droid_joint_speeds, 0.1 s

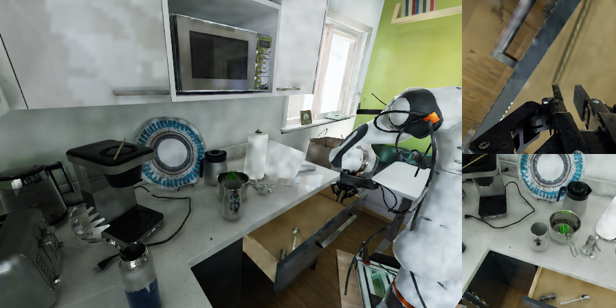R joints -48 6 -25 -137 13 145 2, 160 -484 -13, 8 -2 -100, 99 9 8, 20. Camera 321 528 565, 41 -84 -36, -90 -44 1

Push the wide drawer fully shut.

[-0.11, -0.35, -0.12, -0.35, 0.24, 0.02, -1.14, 0.77]
